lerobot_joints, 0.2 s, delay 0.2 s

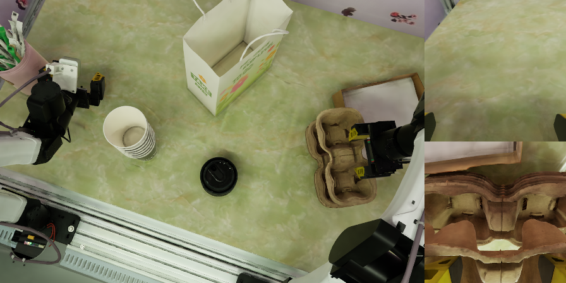R joints -15 117 110 -90 -14 48, 359 -361 140, -6 27 -96, -91 -42 -6, 58. L joints -3 90 19 46 -15 3, 371 336 60, 88 23 -42, 18 -97 -16, 93. Camera 116 -116 888, 22 8 -97, 31 -95 -1
{"right_j1.pos": -15.1, "right_j2.pos": 117.4, "right_j3.pos": 109.9, "right_j4.pos": -90.0, "right_j5.pos": -14.2, "right_j6.pos": 48.2, "right_grip.pos": 62, "left_j1.pos": -2.6, "left_j2.pos": 90.3, "left_j3.pos": 18.6, "left_j4.pos": 46.4, "left_j5.pos": -15.1, "left_j6.pos": 3.1, "left_grip.pos": 100}

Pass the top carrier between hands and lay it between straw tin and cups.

{"right_j1.pos": -14.5, "right_j2.pos": 112.1, "right_j3.pos": 106.7, "right_j4.pos": -88.5, "right_j5.pos": -14.7, "right_j6.pos": 45.3, "right_grip.pos": 61, "left_j1.pos": -7.3, "left_j2.pos": 83.3, "left_j3.pos": 20.2, "left_j4.pos": 33.3, "left_j5.pos": -20.3, "left_j6.pos": 1.4, "left_grip.pos": 100}
